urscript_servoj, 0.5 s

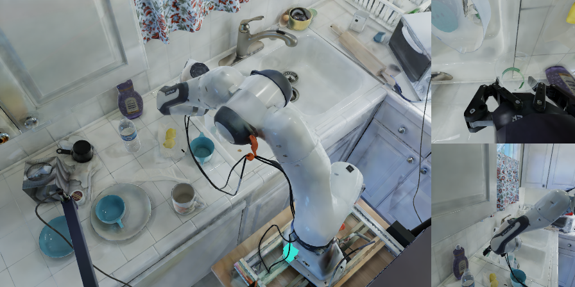R joints 16 41 -13 -104 42 179 -28, 761 -11 285, 55 -5 -83, 9 100 0, 78. Camera -115 473 1461, 42 -33 -85, -61 -79 0
servoj([0.2757, 0.7218, -0.2246, -1.8194, 0.7417, 3.1249, -0.4822])
rq_move(27)

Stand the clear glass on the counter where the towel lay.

servoj([0.2787, 0.7112, -0.2273, -1.8286, 0.7405, 3.1198, -0.4809])
